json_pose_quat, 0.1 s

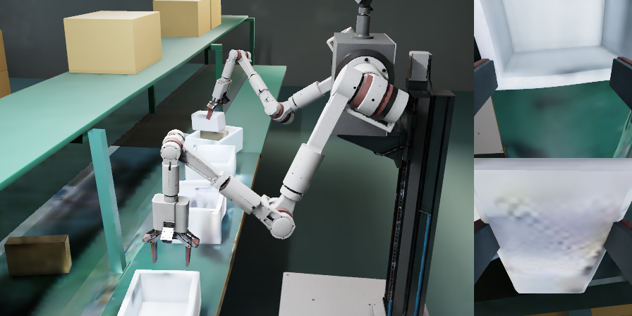R 660 -672 213, 34 -11 -93, 29 96 -1, 67. L 538 536 156, 6 -8 -99, 100 3 6, 78. Base. Camera 202 1670 872, 13 -93 -34, -99 -14 0
{"right": {"position": [0.660, -0.672, 0.213], "rotation": [0.179, 0.144, 0.973, -0.030], "gripper": 0.067}, "left": {"position": [0.538, 0.536, 0.156], "rotation": [0.051, 0.695, 0.717, -0.008], "gripper": 0.078}, "base": [0.000, 0.000, 0.000]}

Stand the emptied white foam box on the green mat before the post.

{"right": {"rotation": [0.178, 0.143, 0.973, -0.030], "gripper": 0.026}, "left": {"position": [0.489, 0.593, 0.146], "rotation": [0.014, 0.677, 0.736, -0.003]}}
